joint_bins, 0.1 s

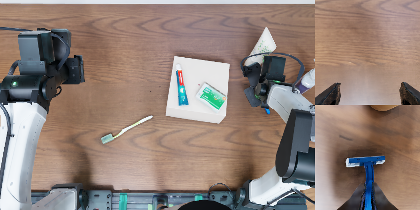R joints -9 102 53 -17 10 -37, 369 -345 33, 36 -23 -90, 35 -86 36, 8. L joints 0 75 72 -46 2 1, 357 251 253, 64 -1 -77, 0 -100 1, 61. Camera 19 13 895, 33 0 -94, 1 -100 0

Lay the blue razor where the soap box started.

128 128 128 129 128 128 8 128 128 128 128 128 128 162
